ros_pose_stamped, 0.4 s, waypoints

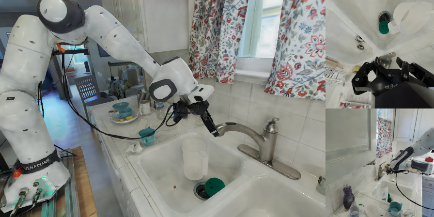R 641 -287 168, 40 -30 -87, 60 80 0, 70. Camera 171 -684 532, 46 80 -39, 85 -52 -8
pose: {position: {x: 0.6409, y: -0.2869, z: 0.1685}, orientation: {x: 0.303, y: 0.917, z: -0.081, w: 0.247}}
gripper: {position: 0.0700}

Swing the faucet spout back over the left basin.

pose: {position: {x: 0.6499, y: -0.2840, z: 0.1665}, orientation: {x: 0.302, y: 0.918, z: -0.081, w: 0.244}}
gripper: {position: 0.0698}
